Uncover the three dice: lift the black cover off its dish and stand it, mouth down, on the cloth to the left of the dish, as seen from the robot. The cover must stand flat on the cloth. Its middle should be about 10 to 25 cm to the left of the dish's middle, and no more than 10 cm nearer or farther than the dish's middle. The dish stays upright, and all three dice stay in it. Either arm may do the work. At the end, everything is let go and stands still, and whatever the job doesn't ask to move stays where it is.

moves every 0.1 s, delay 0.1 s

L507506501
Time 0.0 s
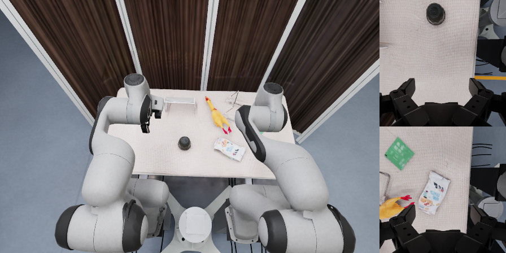C561 R579738371502600497497497400085e574650255 L455732379500600503496503400085e449651259

L513512503
L523521505
L526524507
L524522506
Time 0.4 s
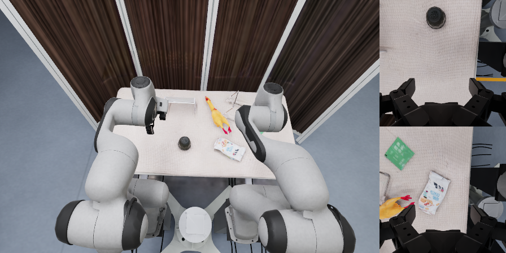C561 R579738371502600497497497400085e574650255 L462739380500600503496503400085e449649262

L523521506499500500500
L524523505
L526525506
L526526506
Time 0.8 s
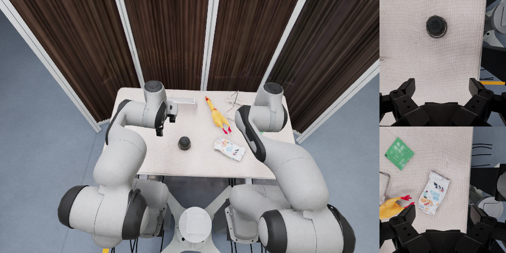C561 R579738371502600497497497400085e574650255 L472748382499600502496502400085e450646270

L525525506
L525524506
L524526506
L523526506
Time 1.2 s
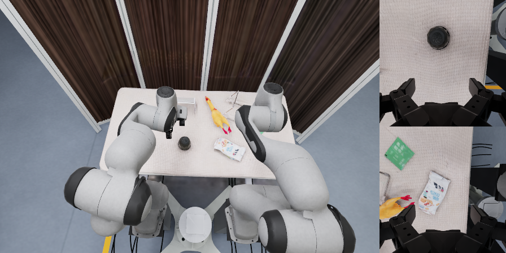C561 R579738371502600497497497400085e574650255 L482758384499600502496502400085e453644280

L523527505499499499500
L523528505
L522528506
L521527506
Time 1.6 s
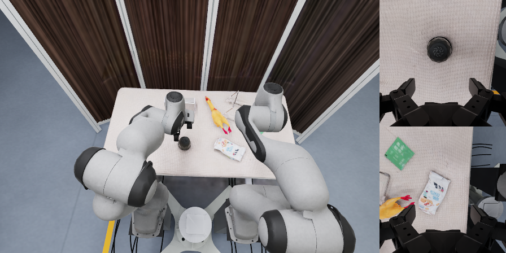C561 R579738371502600497497497400085e574650255 L491770385500600501497501400085e455642291

L513516503
L508513503
L506513502
L508519502
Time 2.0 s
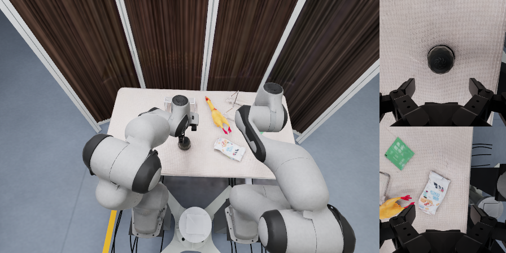C561 R579738371502600497497497400085e574650255 L495775386500600501497501400085e458642299

L507517503
L505510503
L504506502
L503507501499500501500
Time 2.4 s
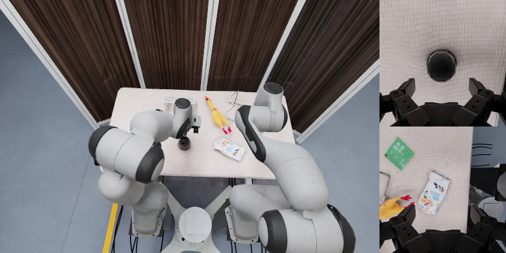C561 R579738371502600497497497400085e574650255 L497781386500600501497501400085e459643306

L501507501
L501508502
L501507501
L501507501
